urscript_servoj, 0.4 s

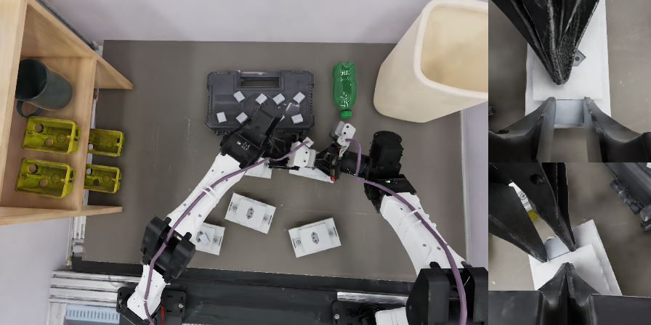R joints 4 114 65 4 -59 -18, 417 -130 70, 29 89 -36, 83 -42 -37, 0. L joints -33 143 122 -38 52 53, 415 -99 67, -16 -84 -52, -98 19 0, 26. Camera 314 -1 861, 11 6 -99, 4 -100 -6
servoj([0.0662, 1.9812, 1.1277, 0.0730, -1.0299, -0.3147]) # right
rq_move(255) # right
servoj([-0.5733, 2.4883, 2.1280, -0.6591, 0.9146, 0.9210]) # left
rq_move(180) # left

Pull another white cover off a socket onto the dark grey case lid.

servoj([0.0646, 2.0077, 1.0974, 0.0367, -0.9914, -0.3123]) # right
servoj([-0.5649, 2.4497, 2.1702, -0.6293, 0.9859, 0.9199]) # left
rq_move(255) # left
